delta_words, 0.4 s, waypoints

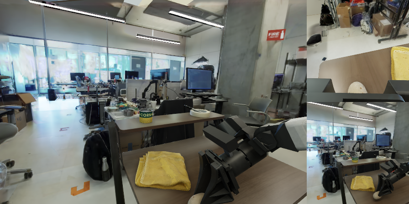R 131 303 293, -86 47 -20, -20 5 98, 27. Camera 342, 1 18 98, 100 -3 0

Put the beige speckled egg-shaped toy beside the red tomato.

R right 35 up 54 away 47 tipaway 3 cw 12 tipleft 2 close 4
